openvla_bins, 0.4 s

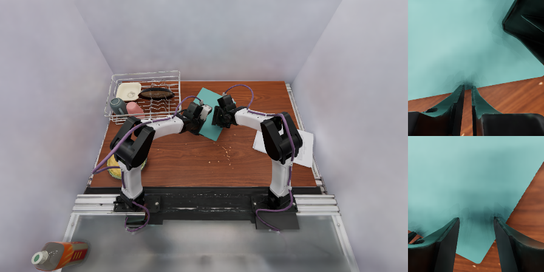R 75 -67 976, -23 -6 97, 96 18 24, 45. L -34 -33 954, 31 -3 95, 82 51 -25, 8. Camera 854, 0 -48 -88

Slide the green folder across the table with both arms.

136 132 131 112 134 123 132 110 139 122 134 140 111 133
